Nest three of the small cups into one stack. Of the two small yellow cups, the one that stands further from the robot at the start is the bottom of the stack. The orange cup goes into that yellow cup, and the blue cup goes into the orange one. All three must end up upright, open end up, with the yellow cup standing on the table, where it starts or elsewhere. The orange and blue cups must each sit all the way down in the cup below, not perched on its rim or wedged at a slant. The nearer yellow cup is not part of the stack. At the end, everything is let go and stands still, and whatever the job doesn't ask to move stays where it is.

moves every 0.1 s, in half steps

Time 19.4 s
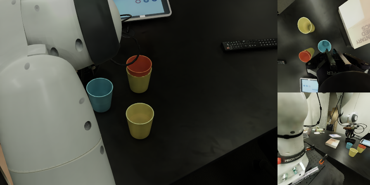C547 R463703460514599501401514491027e466583354

hold
hold
hold
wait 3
R500522500
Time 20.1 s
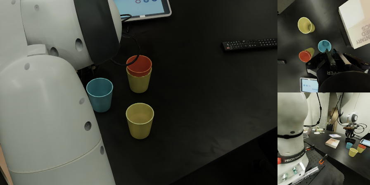C547 R463703460514599501402515491027e466584354

R500544500
R499564503
R497564503
R497546503
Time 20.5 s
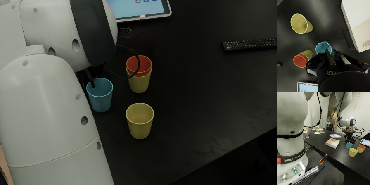C547 R463715460515599501402515491027e464588358

R497536503
R497520503500502500472
R497512503500502500472
R499502503500500500476
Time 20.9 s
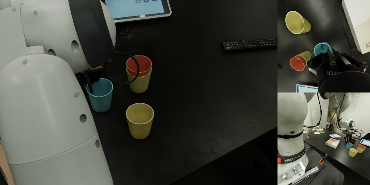C547 R463719460515599502402515491010e464590359

R501500502500500500485
R500500500500500500494
hold
hold
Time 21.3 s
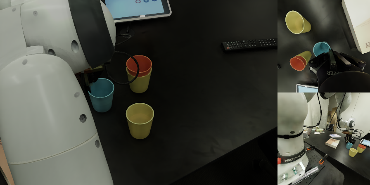C547 R463719460515599502402515491003e464590359

hold
R500476500
R500450500
R501414497
R500398496
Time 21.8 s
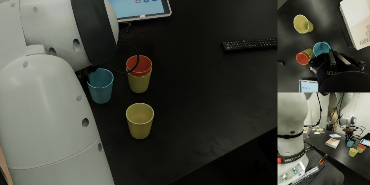C547 R463706461515599502402515492003e465585355

R503394497
R504396498
R536424522
R565452544
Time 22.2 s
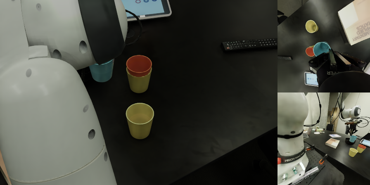C547 R467687463515599502402516492003e469579351

R590492561
R585508563
R571510556
R564506551
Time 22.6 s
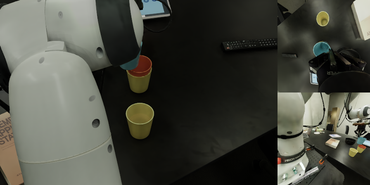C547 R485688475516599502402516492003e473586359

R549504537
R537504530
R513502514
R500500504
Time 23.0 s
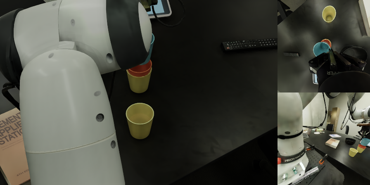C547 R492689480516599502402516491003e476591363

R495500498
hold
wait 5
R498522505
R495546509
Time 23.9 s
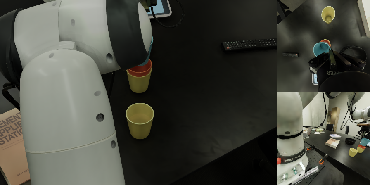C547 R491691479515599501402515491003e476592363

R496568511
R500568509
R502556504
R502550504
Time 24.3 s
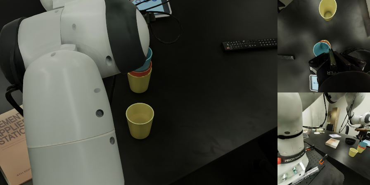C547 R491704480515599501402515491003e475597367

R500536504
R500524504
R499506503
hold
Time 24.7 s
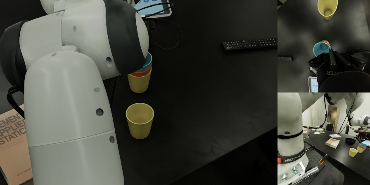C547 R491708480515599501402515491003e475599368

hold
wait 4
R501502502498500501516
R501500502498500501516
R501474502500498500534
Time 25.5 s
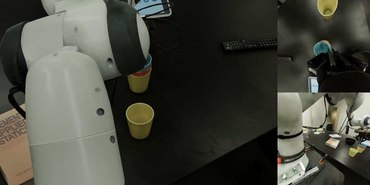C547 R491708481515599501402515491018e475599368

R500448500500498500524
R500414496500500500540
R501402493497500499540
R500418496497500499540
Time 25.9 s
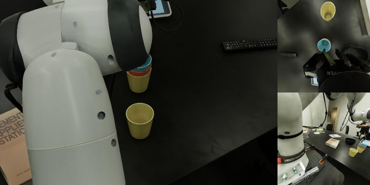C547 R490691481514599502401514491052e476593364

R501440497497500499539
R504476500499500498531
R504494498499500498522
R501502497499500498513
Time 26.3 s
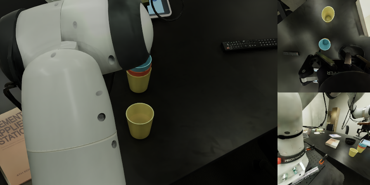C547 R490686481514599501401514491086e476592363

R501500497499500498505
hold
hold
hold
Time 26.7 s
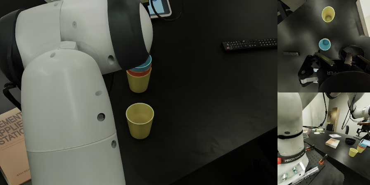C547 R490686481515599501402515491088e476592363

hold
hold
hold
hold
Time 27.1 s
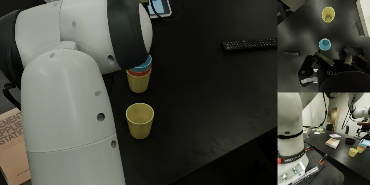C547 R491686480515599501402515491088e476592363

hold
hold
hold
hold
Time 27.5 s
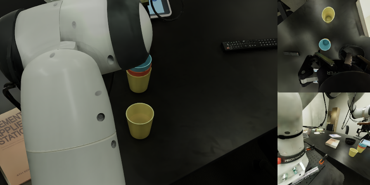C547 R491686480515599501402515491088e476592363

hold
hold
hold
hold
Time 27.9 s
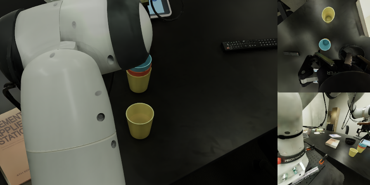C547 R491686480515599501402515491088e476592363

done
